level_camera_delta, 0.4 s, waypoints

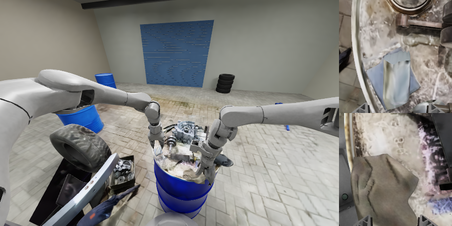R 175 596 331, -13 99 5, 41 0 91, 44. L -85 582 488, 1 99 10, 100 0 -6, 56. Base. Camera 669, 0 51 86, 100 0 0

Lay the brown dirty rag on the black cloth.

R500500500500500500499 L496498500500500501502 B500500500
